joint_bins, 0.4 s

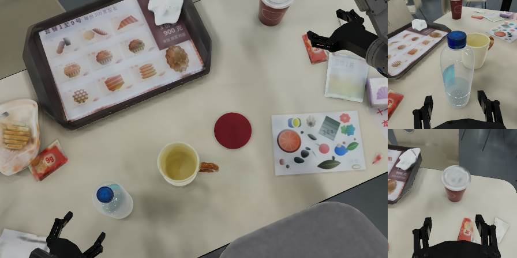R joints -7 17 24 -116 -10 54 48, 464 -330 215, 78 21 -58, 27 -96 2, 72. L joints 48 30 -30 -107 -24 -7 -65, 261 278 138, 58 -73 -36, -79 -62 1, 72. Camera 131 93 1134, 24 -9 -97, -36 -93 0

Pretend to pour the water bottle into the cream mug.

128 128 128 128 128 128 128 255 135 142 138 132 118 112 136 255
